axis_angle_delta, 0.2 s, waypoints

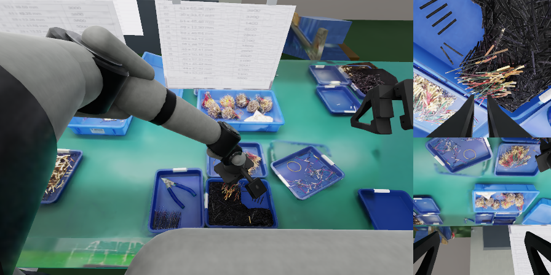R 319 -242 411, 54 4 -84, -3 100 2, 89. L 404 -28 72, 6 -6 -100, -59 80 -8, 13. Base. Camera 62 58 644, 68 0 -74, 1 -100 1

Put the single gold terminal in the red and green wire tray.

right position: 0.0 0.0 0.0; gripper: 8.9
left position: -1.3 -0.1 0.0; rotation: 0.29 -0.03 -0.96 5.0; gripper: 1.3
base: 0.0 0.0 0.0
